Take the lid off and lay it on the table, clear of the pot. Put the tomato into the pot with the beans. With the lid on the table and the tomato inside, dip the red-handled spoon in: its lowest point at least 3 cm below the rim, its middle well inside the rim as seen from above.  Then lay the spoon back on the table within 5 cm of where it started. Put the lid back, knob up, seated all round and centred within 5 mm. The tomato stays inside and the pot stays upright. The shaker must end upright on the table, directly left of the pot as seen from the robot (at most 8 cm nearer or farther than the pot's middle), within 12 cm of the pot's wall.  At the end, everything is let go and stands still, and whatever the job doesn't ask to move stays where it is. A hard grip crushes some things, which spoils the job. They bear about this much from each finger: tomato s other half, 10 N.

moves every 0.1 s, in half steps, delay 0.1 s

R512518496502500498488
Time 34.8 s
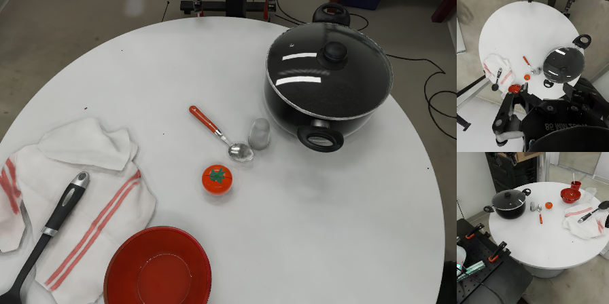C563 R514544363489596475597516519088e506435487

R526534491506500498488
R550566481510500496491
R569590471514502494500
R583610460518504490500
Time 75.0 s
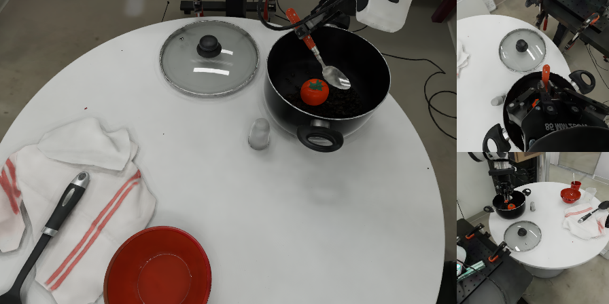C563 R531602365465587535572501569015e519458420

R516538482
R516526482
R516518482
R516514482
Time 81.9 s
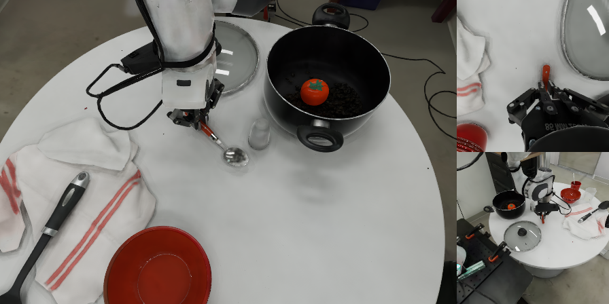C563 R480636334500600500573500568015e486480403

R502496504
R502496504
R500496504
R500496504
R500496504
R500496504
R500496504
R500496504
R500496504
R500496504
R500496504
R500496504
R500496504
R500496504
R500498504
hold
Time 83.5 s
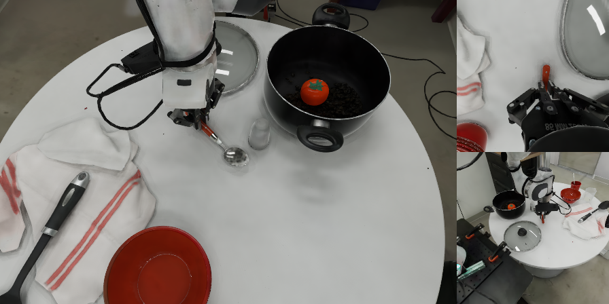C563 R481635334500600500573500568015e486480404

hold
hold
hold
hold
R498500500500500500526
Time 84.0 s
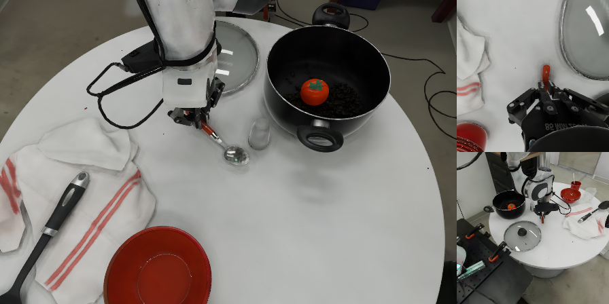C563 R481635334500600500573500568015e486480404

R498500500500500500526
R498500500500500500525
R498500500500500500516
R498500500500500500507
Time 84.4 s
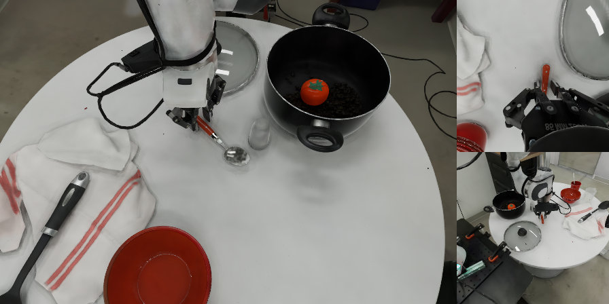C563 R481635334500600500573500569037e486480404

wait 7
R500480504
R500458508
R503438544500504500536
R506424582500508500536
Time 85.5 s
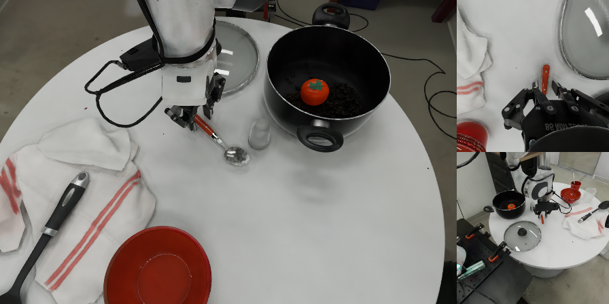C563 R480633335500600500573500569042e487477405

R510422620500514500533
R513422642498518500524
R515424652496522500515
R517426654496524500506
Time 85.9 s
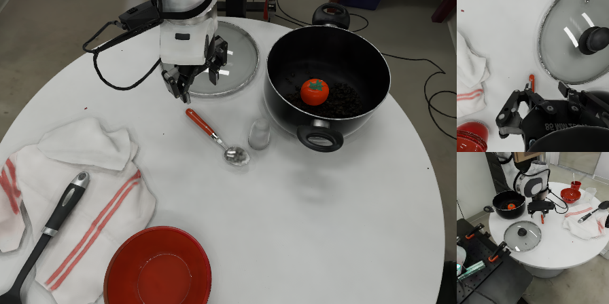C563 R481624350499600502576499565074e488466413

R517434650494524500500
R515440642494522500500
R512460622494518500500
R510478602492516500500
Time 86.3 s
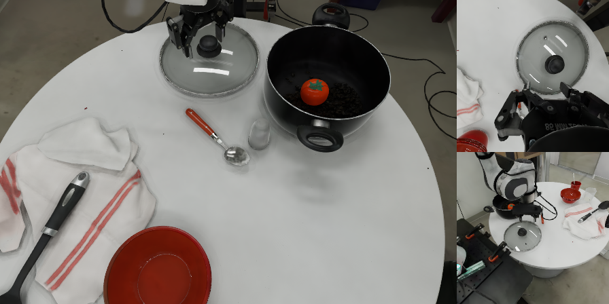C563 R483616373499600503581499559077e490454423

R505500560492512500500
R503516528492510500500
R500516500494508500500
R500512486494506500500
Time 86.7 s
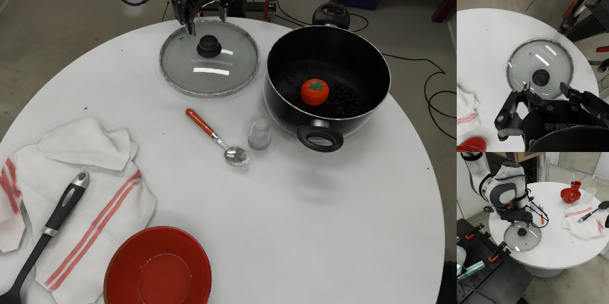C563 R484616385500600503583499556077e491451428

R498510480494506500500
R498508478494504500500
R498508478494504500500
R498508478494504500500
R498508482494504500500
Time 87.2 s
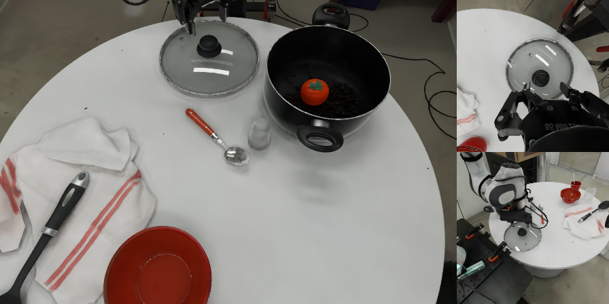C563 R484616385500600502583499555077e490451427

R498508486
R498506490
R498502494
hold
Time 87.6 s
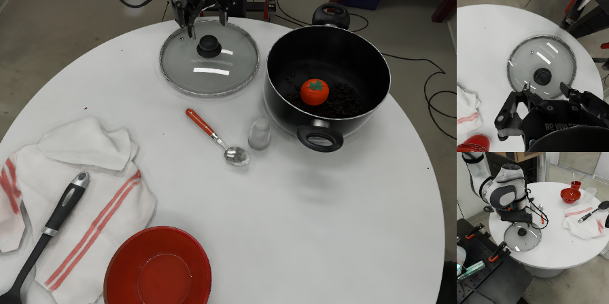C563 R484617383500600500584500554077e490452426

hold
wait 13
R500512506
R500524508
R498526506
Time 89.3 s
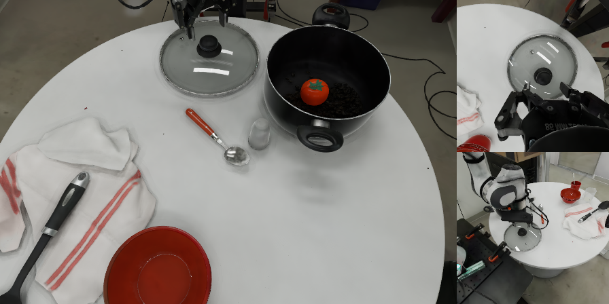C563 R484618383500600500584500554077e490453425

R498534504
R496540502
R496540500
R496540496
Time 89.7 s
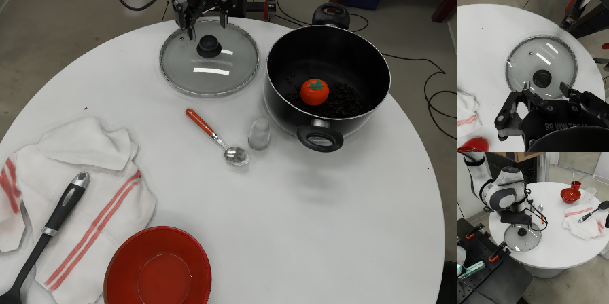C563 R484620385500600500584500554077e490454424

R496536494
R496536490
R496536490
R496536490
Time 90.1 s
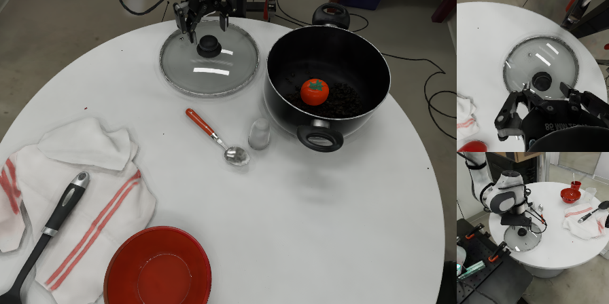C563 R484623385500600500584500554077e490456421

R496532490
R496526490
R496522490
R496518490
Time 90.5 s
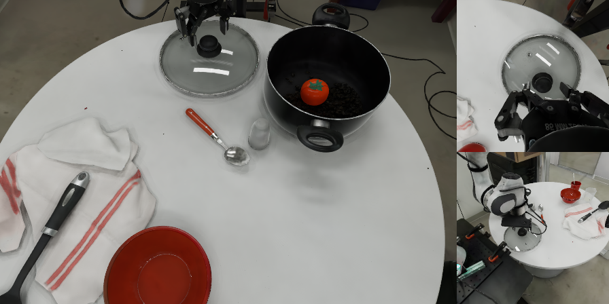C563 R484625385500600500584500554077e489458419

R496516492
R496516492
R496516494
R498512496
